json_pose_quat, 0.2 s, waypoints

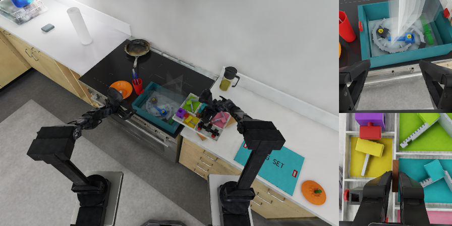R 426 -183 189, 24 46 -85, 86 -50 -3, 9. L 427 208 250, 61 -51 -60, -64 -77 0, 78. Camera -99 -23 1082, 51 2 -86, 5 -100 1
{"right": {"position": [0.426, -0.183, 0.189], "rotation": [0.147, -0.836, -0.477, -0.228], "gripper": 0.009}, "left": {"position": [0.427, 0.208, 0.250], "rotation": [0.154, 0.841, -0.303, 0.420], "gripper": 0.078}}

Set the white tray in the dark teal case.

{"right": {"position": [0.454, -0.147, 0.197], "rotation": [0.139, -0.834, -0.477, -0.241], "gripper": 0.000}, "left": {"rotation": [0.153, 0.842, -0.303, 0.420]}}
